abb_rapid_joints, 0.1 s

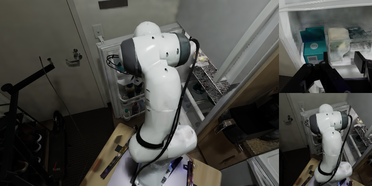R joints 38 22 -2 -127 150 145 25, 515 422 192, 53 73 -43, 78 -62 -8, 50. Camera -197 1 950, 54 26 -80, 44 -90 0
MoveAbsJ [38.1,21.9,-1.7,-126.6,150.3,145.2,24.8], vmax, fine, tool0;
g_MoveTo 49.8;

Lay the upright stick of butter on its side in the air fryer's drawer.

MoveAbsJ [38.1,21.5,-1.7,-126.7,150.4,145.3,24.9], vmax, fine, tool0;
g_MoveTo 49.5;
